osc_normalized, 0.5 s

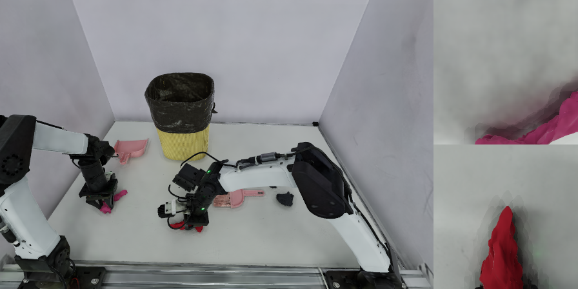R 174 94 14, -7 38 -92, 98 18 0, 27. L 233 385 14, -18 -3 -98, 16 -99 0, 29. Camera -172 11 655, 76 -1 -65, 1 -100 2

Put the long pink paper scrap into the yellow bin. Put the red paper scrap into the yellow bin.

[-0.009, 0.002, 0.007, 0.008, 0.011, 0.003, 0.69, 0.002, -0.001, 0.000, -0.003, 0.002, 0.002, 0.52]
